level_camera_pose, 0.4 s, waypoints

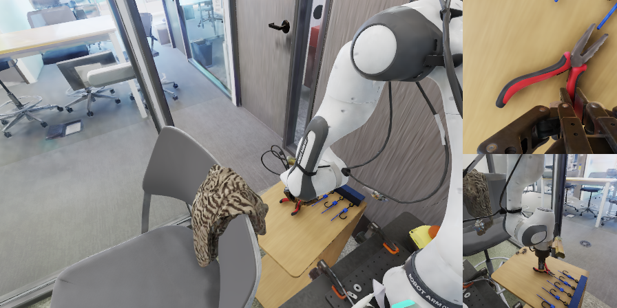R 200 792 535, -4 100 -2, 91 3 -41, 10. Camera 840, -6 67 74, 100 9 0
R550698384496600498591503459010

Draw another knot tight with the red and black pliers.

R553698385496600498591503459031
